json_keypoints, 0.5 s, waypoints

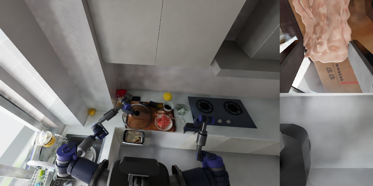R 416 -480 126, 0 0 -100, 0 -100 0, 90. L 594 153 89, 7 -14 -99, -30 -95 11, 44. Camera -87 -4 1311, 64 4 -77, 7 -100 1
{"right": {"points": [415.6, -479.6, 246.3, 416.3, -424.9, 126.2, 415.8, -534.5, 126.3]}, "left": {"points": [586.3, 169.0, 207.6, 584.8, 122.6, 92.5, 603.9, 182.8, 85.5]}}

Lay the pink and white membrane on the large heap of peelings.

{"right": {"points": [417.6, -480.3, 247.2, 418.3, -425.6, 127.2, 417.9, -535.2, 127.2]}, "left": {"points": [574.8, 169.7, 248.3, 585.4, 120.4, 135.0, 604.6, 179.6, 128.3]}}
